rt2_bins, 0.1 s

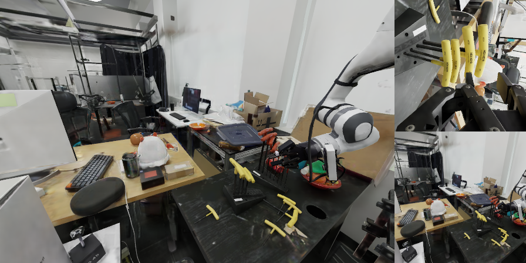R 519 -57 241, 67 63 -39, 24 32 92, 35. Camera 329 530 569, 71 -61 -36, -65 -76 1

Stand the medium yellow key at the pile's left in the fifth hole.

0 121 127 130 122 127 141 153
